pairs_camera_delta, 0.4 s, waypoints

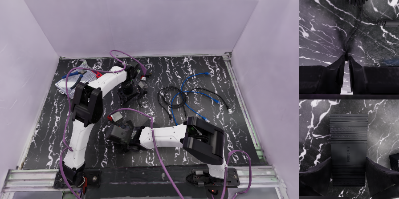R -120 192 851, -35 -2 94, 82 -50 29, 65. L -142 18 965, -1 55 84, 59 68 -44, 7. Camera 843, 0 -53 -84

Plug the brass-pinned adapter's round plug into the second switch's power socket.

R: position x=+19 y=+19 z=+14 rotation rx=-2.6 ry=+4.0 rz=-3.1 grip=-26 | L: position x=-7 y=-1 z=-32 rotation rx=+0.3 ry=-8.2 rz=-13.4 grip=-7
